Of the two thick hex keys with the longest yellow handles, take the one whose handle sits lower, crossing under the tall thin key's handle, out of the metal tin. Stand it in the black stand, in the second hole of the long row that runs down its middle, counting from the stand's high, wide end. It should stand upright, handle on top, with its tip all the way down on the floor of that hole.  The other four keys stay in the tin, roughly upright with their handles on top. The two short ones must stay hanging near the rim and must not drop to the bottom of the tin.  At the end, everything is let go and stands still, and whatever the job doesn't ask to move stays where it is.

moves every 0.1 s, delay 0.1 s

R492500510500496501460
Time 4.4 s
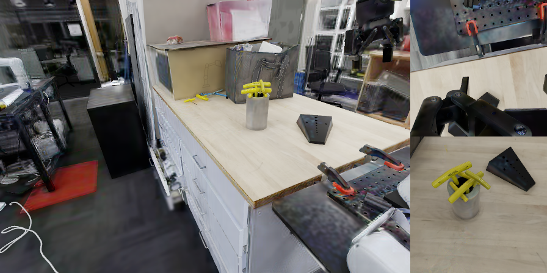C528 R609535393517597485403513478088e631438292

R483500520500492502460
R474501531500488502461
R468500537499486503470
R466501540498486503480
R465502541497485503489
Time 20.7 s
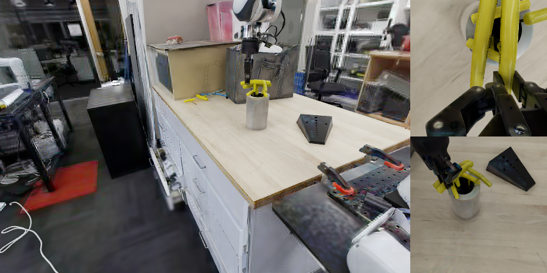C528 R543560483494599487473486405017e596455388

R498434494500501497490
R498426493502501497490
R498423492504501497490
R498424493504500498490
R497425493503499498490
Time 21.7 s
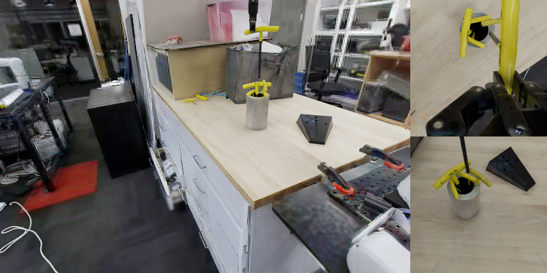C528 R546508477499600493482493402017e601442375

R532483487501472501490
R539495484501472501490
R543503481501472501490
R533505484501478501490
R533509484502480501490
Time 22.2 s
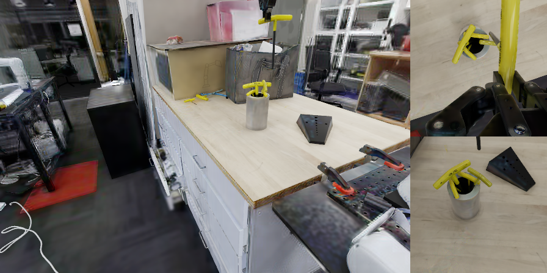C528 R559501473501600494513494401017e606437367

R533512484503479502490
R533514486503480502490
R537517486503481502490
R540518486503481502490
R542520486503481502490
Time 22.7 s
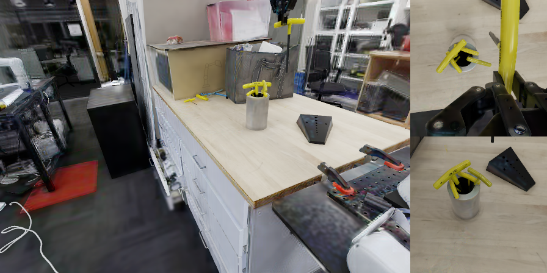C528 R572506467502600495535494406017e610432358

R530514490503486502490
R529516491503487502490
R529518492503487502490
R534522492503486503490
R527516495503489502490
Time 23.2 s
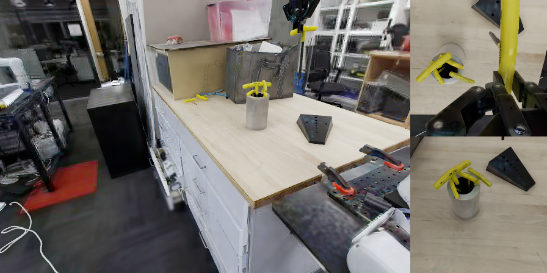C528 R585513462503600496549495413017e614429350

R527519496503490502490
R527521496503490502490
R530526496503489502490
R523519498503492502490
R523522499503494502490
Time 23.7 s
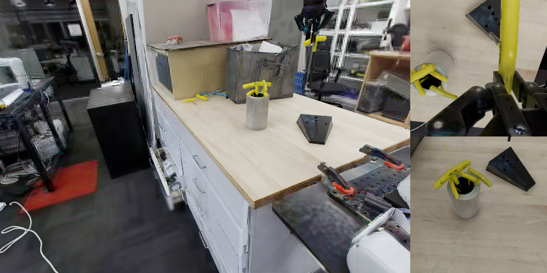C528 R596522459503600496558495419017e616428347

R522525500503495502490
R524531500503495502490
R519523501503496502490
R517526502503497502490
R514530504503497502490
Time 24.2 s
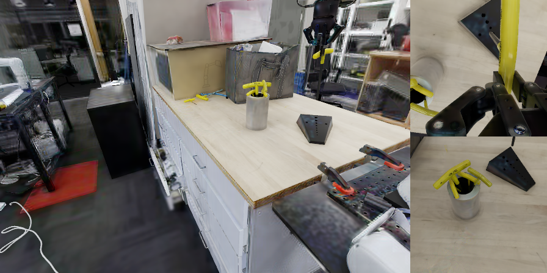C528 R605533457502600497561496421017e617428346

R514534505502498502490
R511529506502498501490
R508527508
R505524510502498501490
R503522511502498501490
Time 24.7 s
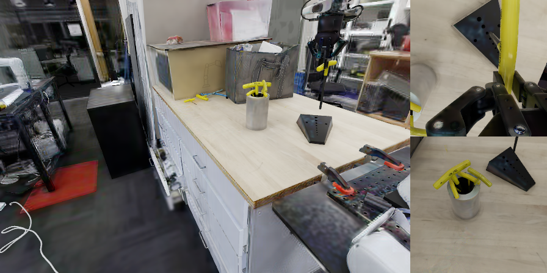C528 R609545455502600497562497421017e617429348

R503520511
R504516512
R504513512
R504511512
R504510512
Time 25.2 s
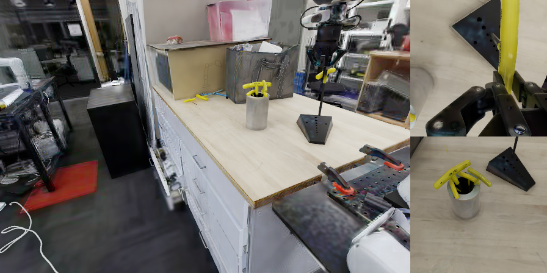C528 R609551454502600497562497421017e617429351

R503510512
R503510512
R503507512
R503505512
R503502512
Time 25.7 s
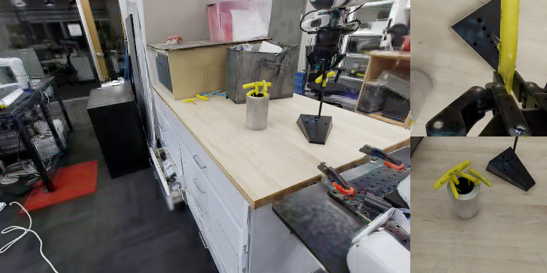C528 R609555455502600497562497421017e617430352

R503501511
R503500511
R503500511
R502500510
R500500508
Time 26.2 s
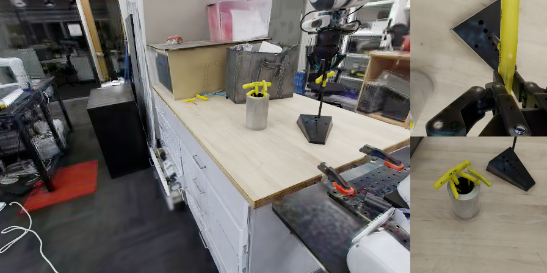C528 R610555456502600499563498422017e617430353

R498500506
R497499505
R497499503
R497500501
R497500499
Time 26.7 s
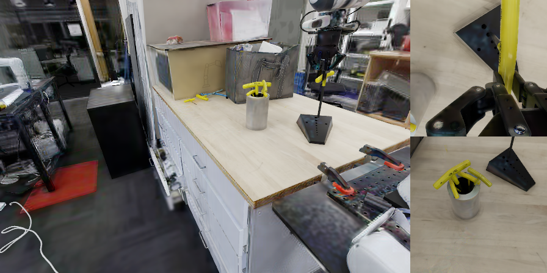C528 R611555458502600500563499422017e617430354

R497500498
R498500498
R498499498
R499499498
hold
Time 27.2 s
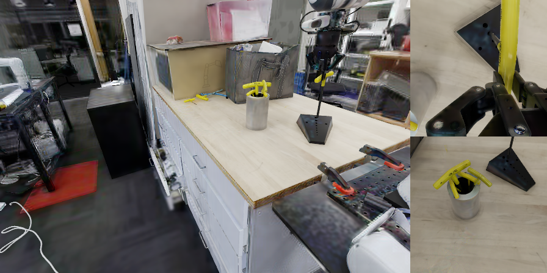C528 R610555458501600499563499422017e617430355

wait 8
R500502501
R499504501
R499505501
R499507501
R500507501
R500508502
R500508502
R500507502
R500506502
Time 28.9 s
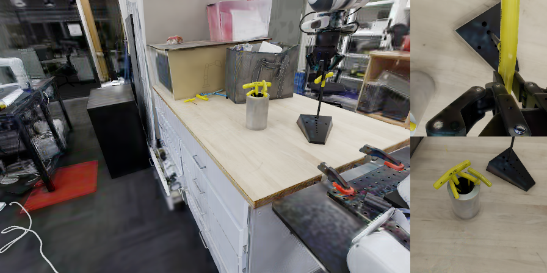C528 R610556457501600498563498422017e617430355

R500506502
R500505503
R500505503
R500504503
R500502502
hold
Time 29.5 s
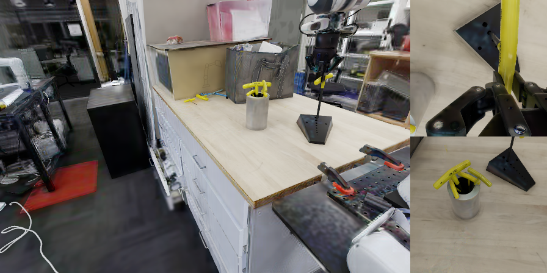C528 R610557458501600499563498422017e617431356

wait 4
R500500500
R500501500
hold
R500502500
R500503500
R500504500
R500505500
R500505499
R500505499
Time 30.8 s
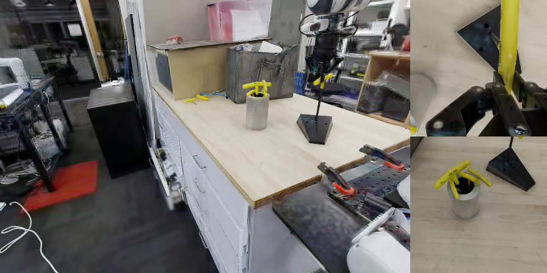C528 R610558458501600499563499422017e617431356

R500506499
R500507499
R500508499
R500507499
R500505499
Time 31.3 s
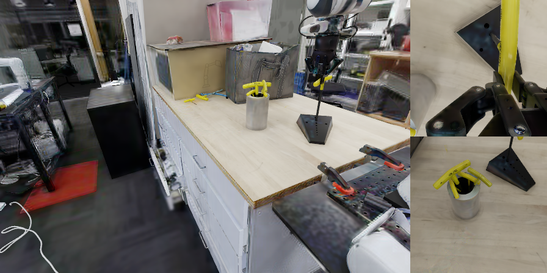C528 R610559458501600499563499422017e617431357

R500503499
R500502499
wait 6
R499504500
R498507499501500499490
R497511498
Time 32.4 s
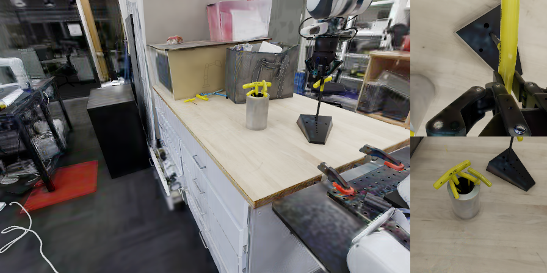C528 R610561458501600499563499422017e616431358

R496513497502500498490
R496510497
R497509498
R497508498
R498505499
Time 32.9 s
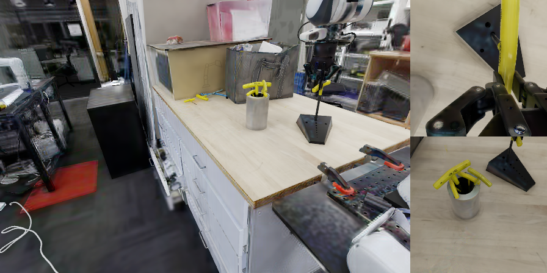C528 R609565457501600501564500423017e616432359

R498505499
R499505500
R499505500
R499506500
R499506499
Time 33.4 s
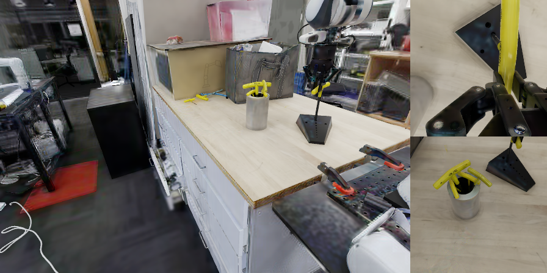C528 R609567457501600501564500423017e616432360

R499505499
R499504499
R499502499
hold
hold
hold
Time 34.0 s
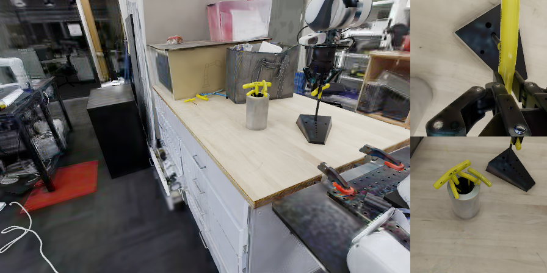C528 R609568457501600501563500423017e616433361

hold
hold
hold
hold
hold
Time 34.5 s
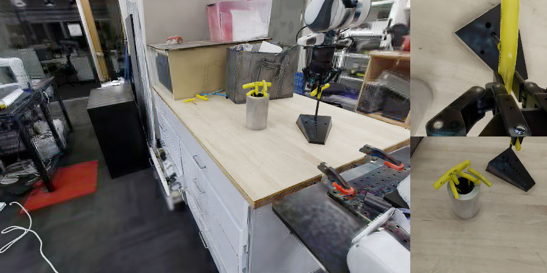C528 R608568457503600501563500422017e616433361

hold
hold
R501500500500500500517
R501500500500500500517
R501500500500500500517
R501500500500500500509
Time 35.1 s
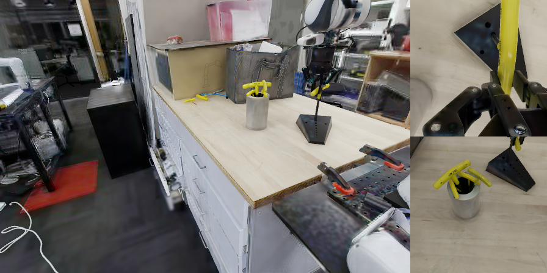C528 R608568457503600501563499422029e616433361

hold
R501499501
R501499501
R501499501
R501499501
R501499501
hold
R501484501500500500521
R500469500500500500521
R499447500500500500517
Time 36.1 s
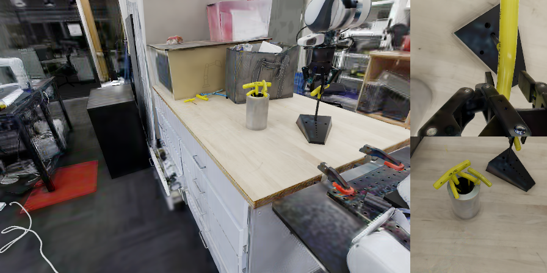C528 R608568457503600502563500422041e616432360

R498430497499500500508
R498442495
R499461494
R499482493
R499495493
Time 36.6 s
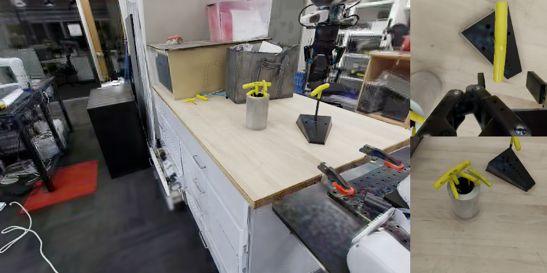C528 R608550458503600503563501422055e617429351

R499500494
R499500495
R498499496
R498498498
R498498500
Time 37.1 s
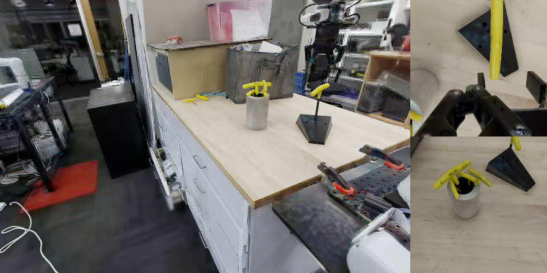C528 R609550457503600501563499422055e617429350

R498498500
R498498501
R498498501
R499498501
hold
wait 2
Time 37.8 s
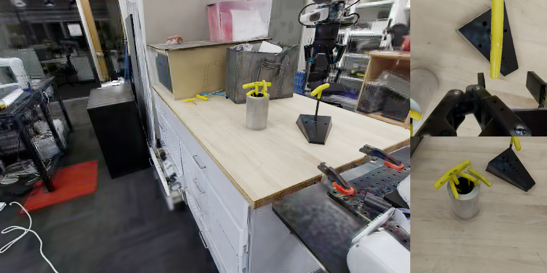C528 R608550457503600501563499422055e617429350

hold
hold
hold
hold
hold
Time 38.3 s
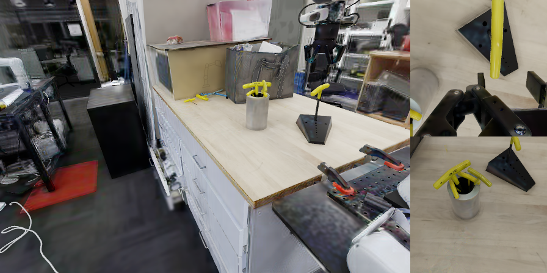C528 R608549457503600501563499422055e617429350

hold
hold
hold
hold
hold
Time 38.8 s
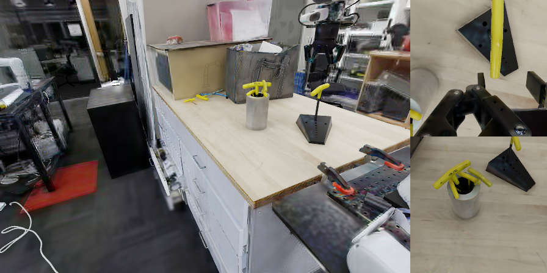C528 R608549457503600501563499422055e617429350

done
